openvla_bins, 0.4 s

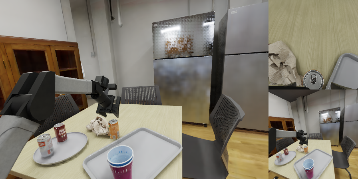R -130 152 750, 27 50 82, 95 -1 -30, 74. Camera 452, -8 -97 -23

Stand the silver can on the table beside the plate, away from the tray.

98 121 108 127 111 124 255
